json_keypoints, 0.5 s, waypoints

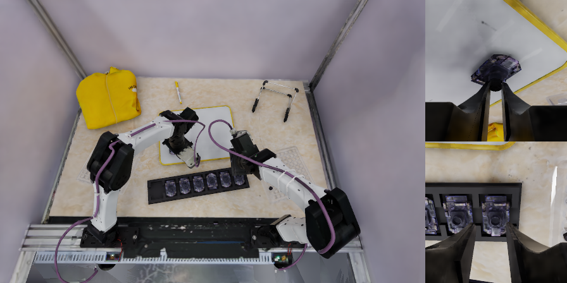R 246 -167 69, 42 12 -90, 17 -98 -6, 36. L 361 101 39, 4 4 -100, -71 71 0, 13. Camera -82 -48 931, 46 -2 -89, 0 -100 2
{"right": {"points": [195.5, -181.9, 177.2, 241.2, -139.4, 70.9, 250.6, -194.6, 67.6]}, "left": {"points": [355.4, 96.6, 158.4, 349.1, 112.8, 38.5, 372.2, 89.7, 38.6]}}

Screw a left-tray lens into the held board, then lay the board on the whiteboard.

{"right": {"points": [197.8, -178.3, 143.2, 231.0, -145.0, 29.4, 240.2, -199.8, 29.6]}, "left": {"points": [353.6, 97.9, 159.3, 350.4, 110.1, 39.5, 364.5, 95.9, 39.4]}}
